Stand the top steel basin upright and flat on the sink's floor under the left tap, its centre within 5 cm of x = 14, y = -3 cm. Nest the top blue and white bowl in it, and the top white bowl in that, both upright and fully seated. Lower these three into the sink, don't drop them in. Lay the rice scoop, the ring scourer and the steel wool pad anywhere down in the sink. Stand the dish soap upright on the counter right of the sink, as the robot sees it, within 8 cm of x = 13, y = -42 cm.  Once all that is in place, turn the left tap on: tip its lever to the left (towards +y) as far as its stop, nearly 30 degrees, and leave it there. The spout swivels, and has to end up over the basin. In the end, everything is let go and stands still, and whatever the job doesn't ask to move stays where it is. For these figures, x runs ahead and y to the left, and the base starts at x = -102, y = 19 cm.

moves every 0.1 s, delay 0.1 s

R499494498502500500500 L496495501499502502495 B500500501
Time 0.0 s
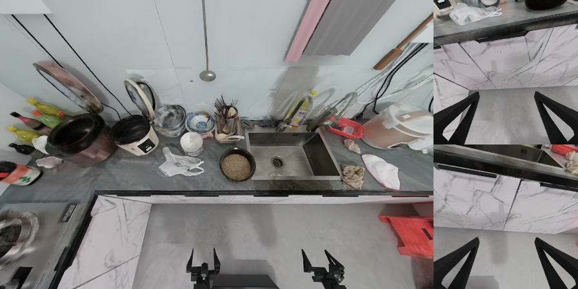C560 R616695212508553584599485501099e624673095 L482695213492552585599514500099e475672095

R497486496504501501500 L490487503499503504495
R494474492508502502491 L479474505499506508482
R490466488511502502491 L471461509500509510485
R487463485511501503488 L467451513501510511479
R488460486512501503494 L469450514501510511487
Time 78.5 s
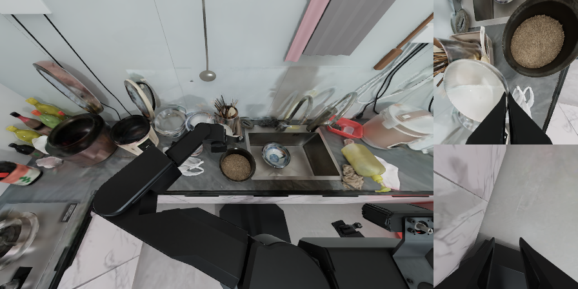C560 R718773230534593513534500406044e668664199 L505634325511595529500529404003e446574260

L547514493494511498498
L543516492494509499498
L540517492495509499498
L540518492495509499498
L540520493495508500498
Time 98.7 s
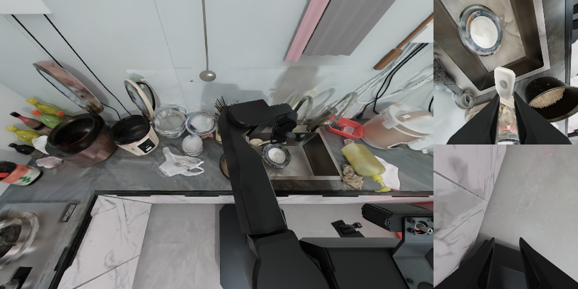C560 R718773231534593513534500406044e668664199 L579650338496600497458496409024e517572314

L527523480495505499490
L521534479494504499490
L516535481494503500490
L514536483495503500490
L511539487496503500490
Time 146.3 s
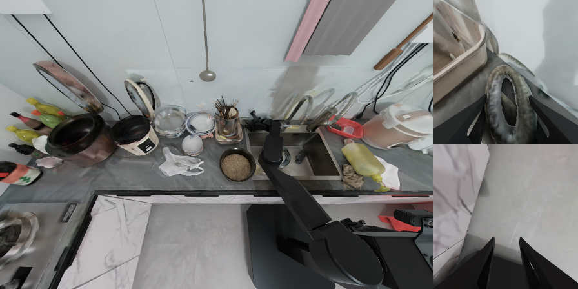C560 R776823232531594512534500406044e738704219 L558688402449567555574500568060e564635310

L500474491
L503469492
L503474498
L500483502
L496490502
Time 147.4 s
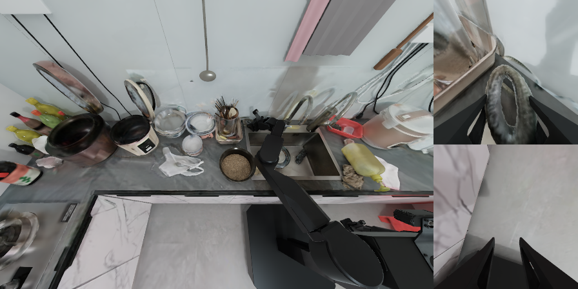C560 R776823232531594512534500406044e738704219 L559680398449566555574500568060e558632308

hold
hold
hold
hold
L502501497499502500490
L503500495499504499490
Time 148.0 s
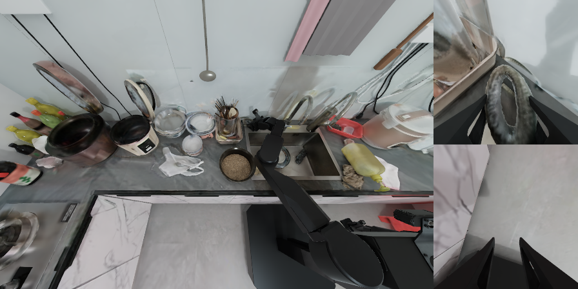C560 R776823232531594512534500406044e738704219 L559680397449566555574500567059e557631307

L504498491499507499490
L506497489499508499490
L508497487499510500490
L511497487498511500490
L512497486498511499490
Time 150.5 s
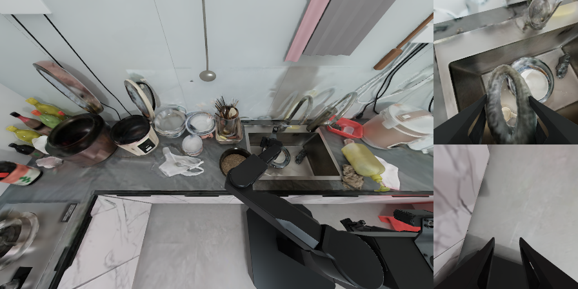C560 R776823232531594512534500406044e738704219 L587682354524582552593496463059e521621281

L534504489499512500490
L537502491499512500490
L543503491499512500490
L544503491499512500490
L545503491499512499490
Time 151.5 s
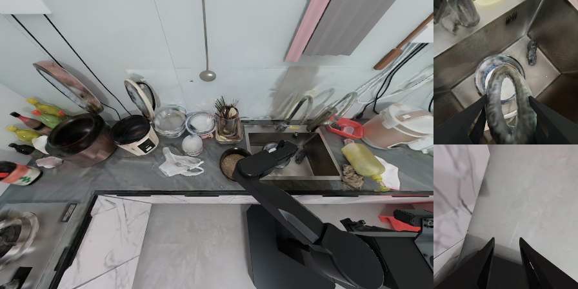C560 R776823232531594512534500406044e738704219 L616684344540584536576492435059e531622291

L528507495498507500490
L533508494498508500490
L544509491498510499490
L530508493498507499490
L526512495498505500490
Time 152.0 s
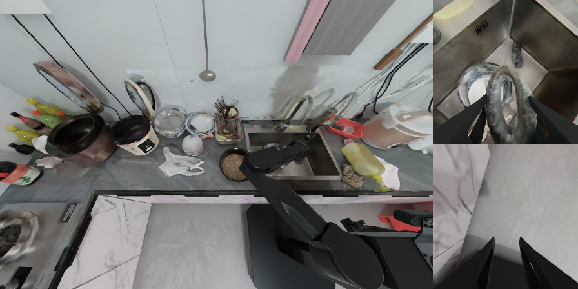C560 R776823232531594512534500406044e738704219 L631684341545584529566491425059e541623298

L531517494497505500490
L541520490497507500490
L541524488497507500490
L537526491497505500490
L534527493498504500490
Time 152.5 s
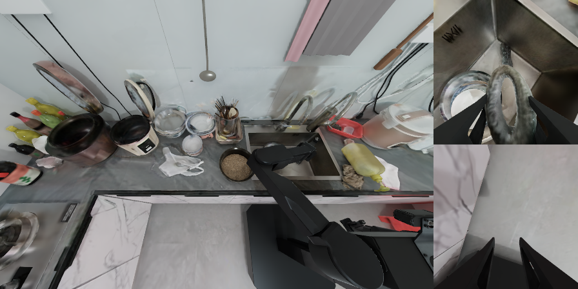C560 R776823232531594512534500406044e738704219 L644689338547585523559489420058e551626305

L535528492498503500490
L535529492498503500490
L536528492499504500490
L532532492499503500490
L529535493
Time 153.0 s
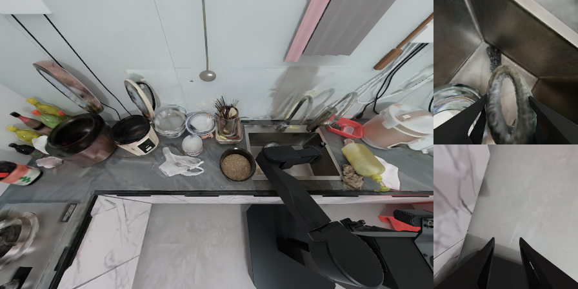C560 R776823232531594512534500406044e738704219 L659699336549585520555488417058e564633310

L523535493498502500490
L518537493
L513539496
L511540495
L511535493
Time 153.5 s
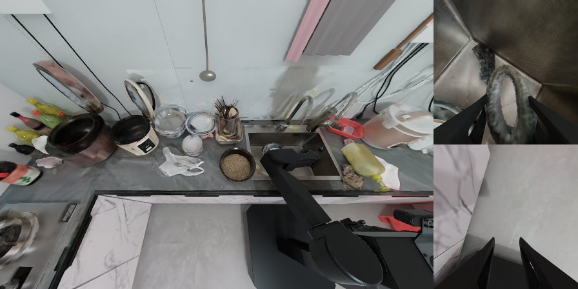C560 R776823232531594512534500406044e738704219 L666713335550585519554487417058e573641311

L510528495
L508524495
L507522495
L508519494
L509514494
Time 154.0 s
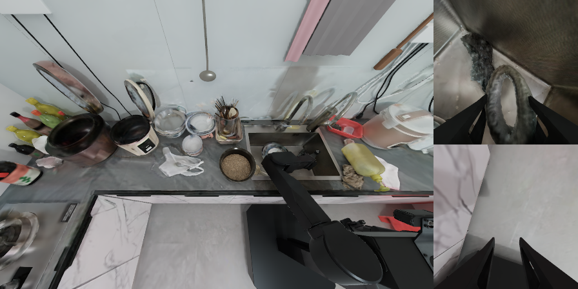C560 R776823232531594512534500406044e738704219 L667722335549585519554487417058e576647310

L509513494
L508514494
L507515494
L507516492
L508514493
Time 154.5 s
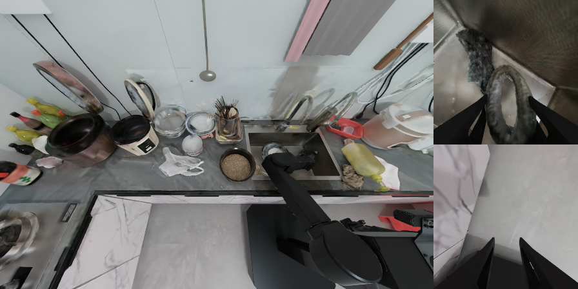C560 R776823232531594512534500406044e738704219 L667726335549585519554487417058e577649310

L508512493
L508509494
L508507494
L508507494
L508507493
L508507493
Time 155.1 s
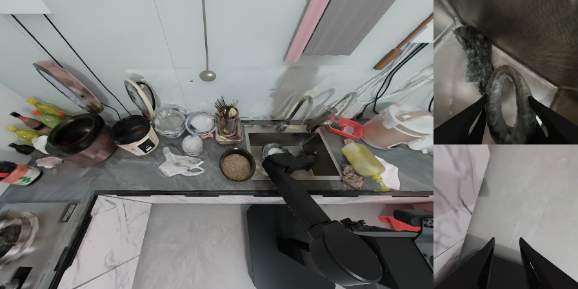C560 R776823232531594512534500406044e738704219 L667728335549585519554487417058e578650310

L506506494
L502503498
hold
hold
hold
L501501500500500500514
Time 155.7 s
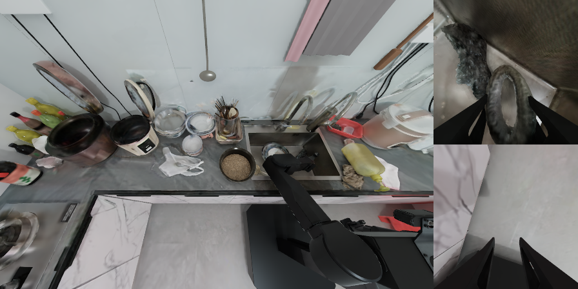C560 R776823232531594512534500406044e738704219 L669729333549585518553487416058e579651310

L500501500500500500509
L501501499500500500506
hold
hold
hold
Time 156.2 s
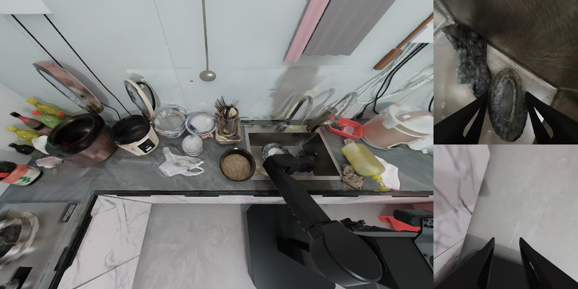C560 R776823232531594512534500406044e738704219 L669729333549585518553487416066e579651310

L500501499500500500511
L500501499499500500511
L501500499499500500507
hold
hold
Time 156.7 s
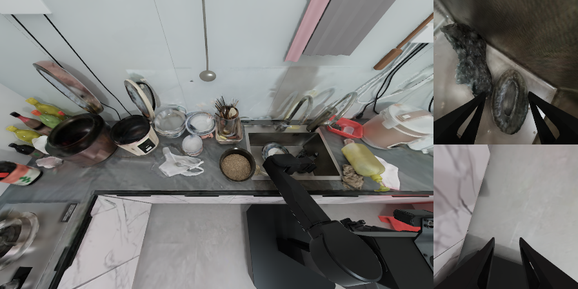C560 R776823232531594512534500406044e738704219 L669729333549585518553487416076e579651310

hold
L499497500500500500510
L498493500500500500510
L494481499500500500506
L490469499
L489458502502502499500
L485455508504501499500
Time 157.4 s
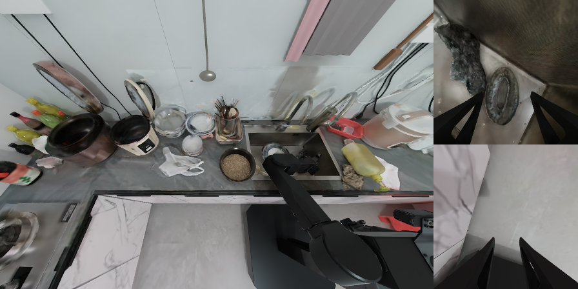C560 R776823232531594512534500406044e738704219 L669724329549586515552485416085e577649310

L490455505508505498500
L496456500511509497500
L498455500514512498494
L498455501514513498494
L498457502515512498493
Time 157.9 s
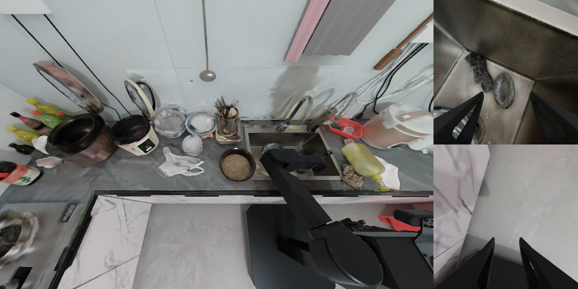C560 R776823232531594512534500406044e738704219 L669704328555581520539497408082e571637311

L497461501515511498500
L499465496514512498495
L500466496514512498500
L501469495515512498500
L502471495515512498500
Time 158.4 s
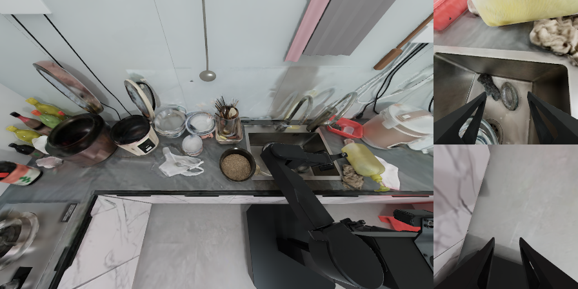C560 R776823232531594512534500406044e738704219 L672688326564573525517518403073e569626312

L503475492514512498500
L504476492514512498500
L506479489514512499500
L508479488515512498500
L510481485514513498500
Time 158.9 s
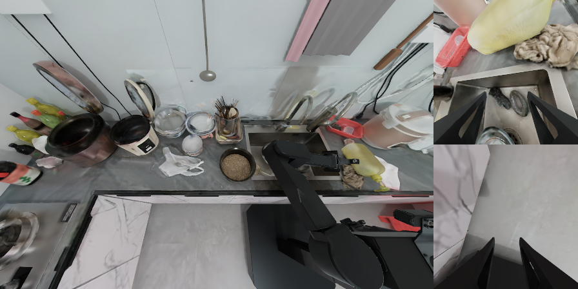C560 R776823232531594512534500406044e738704219 L676679321572564526499539408073e569619311

L513482482514514499500
L515483482514514499500
L515483482514514498500
L513484482514513498495
L513485482514513498495
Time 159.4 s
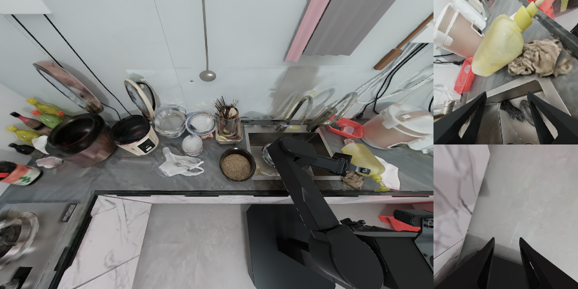C560 R776823232531594512534500406044e738704219 L683671314581555523482560422073e573615312

L514484481514514498500
L514485482515513499500
L514485483515513499500
L514485481514514498500
L515488483514513498500
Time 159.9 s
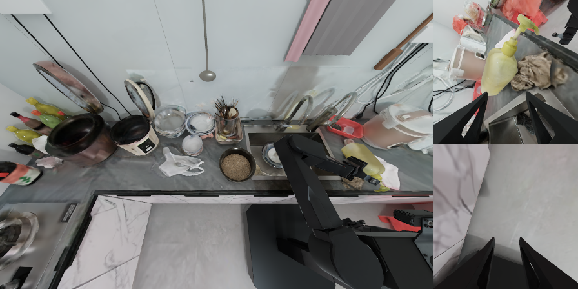C560 R776823232531594512534500406044e738704219 L691664304588545515468579447069e581610312

L515492483514512499500
L517497485513511499500
L516500489510509499500
L513501495508506500500
L510501499507504500500
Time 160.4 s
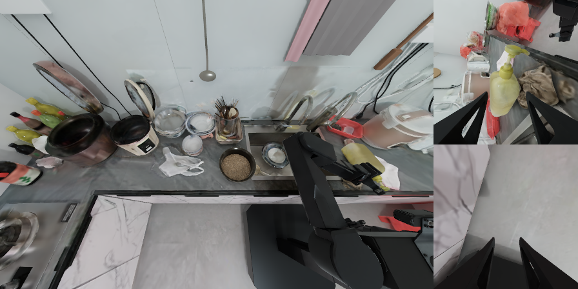C560 R776823232531594512534500406044e738704219 L699663295591541505463587469069e589607313

L508501500506504500500
L507501501506503500500
L506501502506502500500
L506501501505502500500
L506501501504502499500
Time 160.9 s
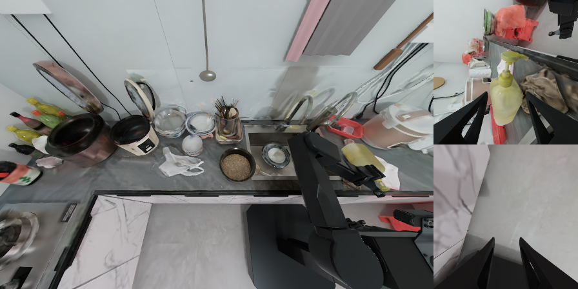C560 R776823232531594512534500406044e738704219 L703664293592540501461590479069e594607313

L506501500504502499500
L503501502503501500500
L501501502
L500500504
L500500504
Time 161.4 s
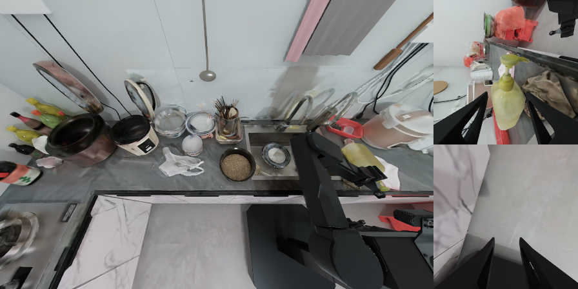C560 R776823232531594512534500406044e738704219 L705664292592539500462591483069e597607313

L500500504
L500500503
L500500503
hold
hold
hold
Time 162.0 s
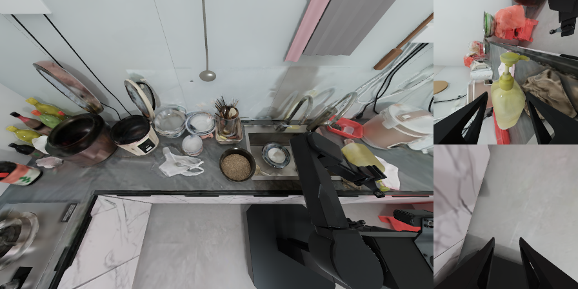C560 R776823232531594512534500406044e738704219 L705665292592539501462591483069e597607313

hold
L504501501
L508503501
L516507501
L521510501
L522511502
L520513500
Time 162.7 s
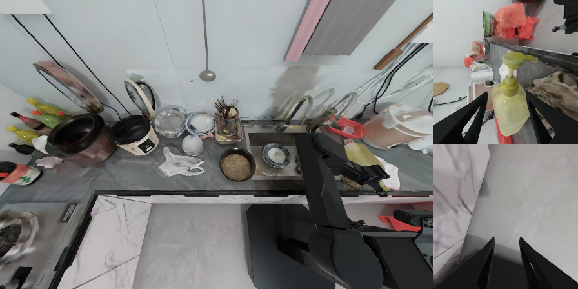C560 R776823232531594512534500406044e738704219 L711665293592539501462591486069e602608312

L515512500e509522502
L511510499e505521502
L507504499497499498485
L504501499499500499485
L502501498499500500478
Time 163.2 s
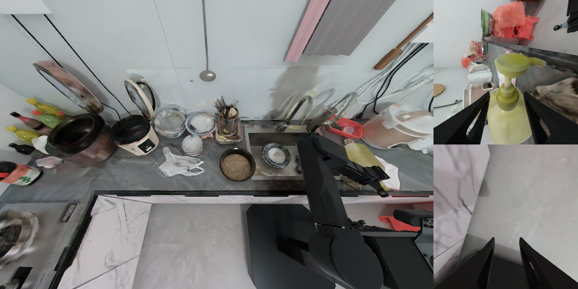C560 R776823232531594512534500406043e738704219 L717669294592540501461591486057e607613313

L502501498498500500486
L502501497498500499493e498509501
L501500498e498509501
L500501498
L499501499
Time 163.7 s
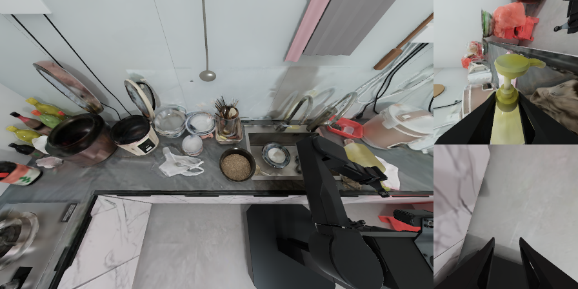C560 R776823232531594512534500406044e738704219 L717669293592539501461591485038e607614313

L499501500500500500486
L499501500500500500486
L499501501500500500489
L500501500500500500489
L500501500500500500489
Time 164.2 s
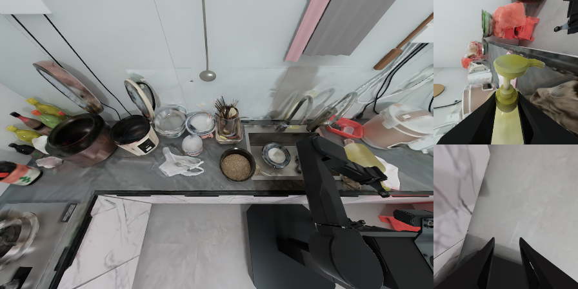C560 R776823232531594512534500406044e738704219 L717669293592539501461591485035e607615313

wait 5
L499494501496500501490
L497486502492500501490
L496479505490499501490
L493478509490498501490
L493477511490497500490e482496501
L494478512489496498490e482500502
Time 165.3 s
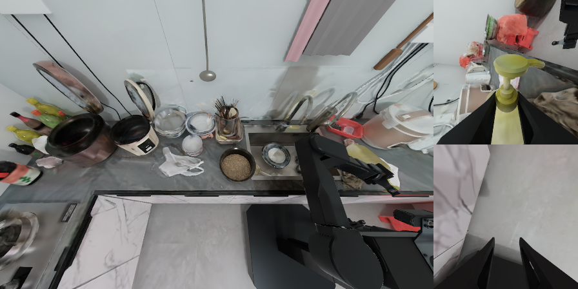C560 R776823232531594512534500406044e738704219 L717662292591540493460587470035e604613313

L495477513488495496490
L495480512488495495490
L495480513487495495490
L495482514487494495490
L496482516488493495490
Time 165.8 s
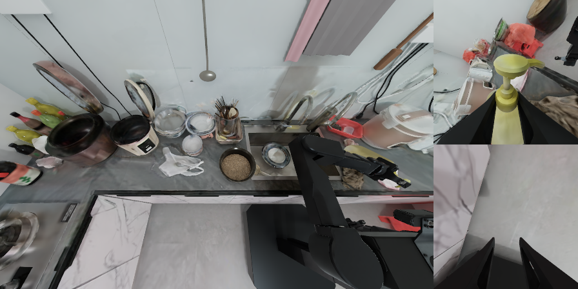C560 R776823232531594512534500406044e738704219 L715652295594532491468580450035e597614314

L496483516487493496490
L496484518487493496490
L496485519488493496490
L496486520488492496490
L496486520488492497490
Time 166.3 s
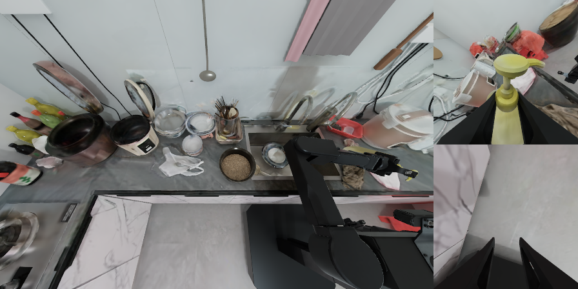C560 R776823232531594512534500406044e738704219 L714644301597524494479568430035e592618314

L496486520487492497490
L496486521488492497490
L496487522488492497490
L496488523488491497490
L496488524488491497490
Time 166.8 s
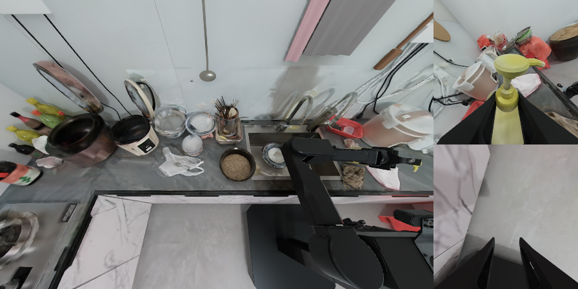C560 R776823232531594512534500406044e738704219 L714638308598520501491552415035e590621315

L496488523488492497490
L496489525488491498490
L496490525488490499490
L498491526489491499490
L500491525489492498490
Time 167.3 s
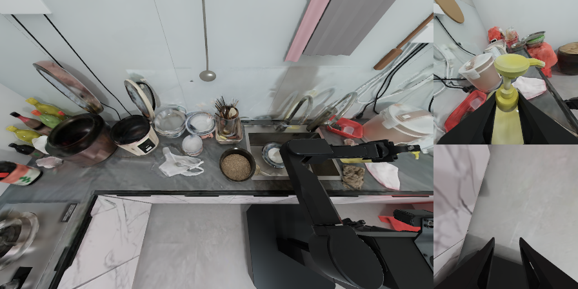C560 R776823232531594512534500406044e738704219 L713635317597520511504532405035e589624315

L503492527488491499490
L504493526488491499490
L507493521490492499490
L508495514491495500490
L507496511493496500490
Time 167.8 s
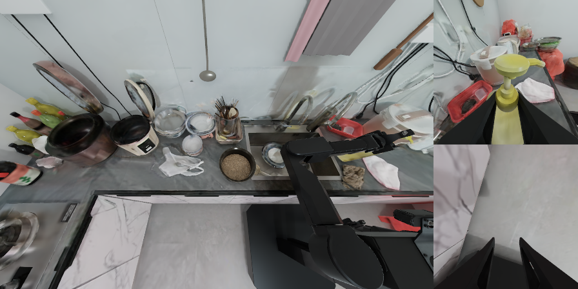C560 R776823232531594512534500406044e738704219 L712633330595523522519515403035e590626315

L505495507496497499490
L505495505497498499490
L505497504496499500490
L506497505495498500490
L505496506496498499490
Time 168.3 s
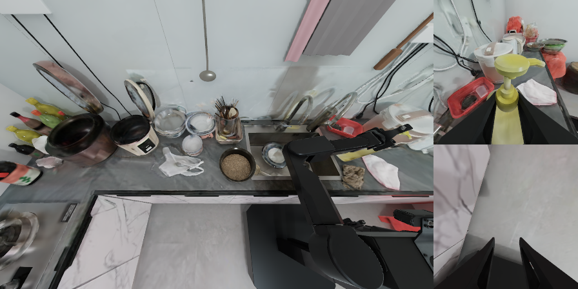C560 R776823232531594512534500406044e738704219 L713633335593526526525506403035e592626315

L506495504496498499490
L505496505496498499490
L505496501
L504496499
L504497497
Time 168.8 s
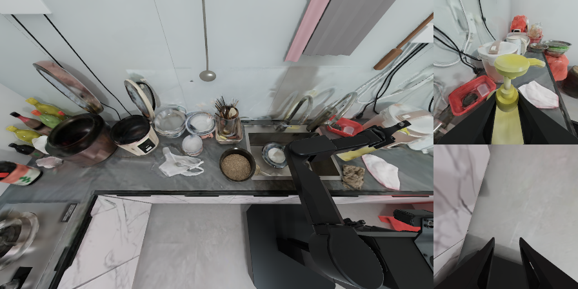C560 R776823232531594512534500406044e738704219 L714633338592527529529502404035e593626315

L504496497
L503497498
L502497499
hold
hold
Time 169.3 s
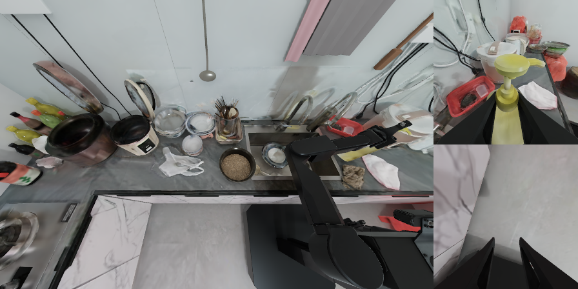C560 R776823232531594512534500406044e738704219 L715633338592527528529501404035e594626315

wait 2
L500501499
L500502499
L500506499
L501509498
L500509499
L500511498
L500513498499500501490
L500512498
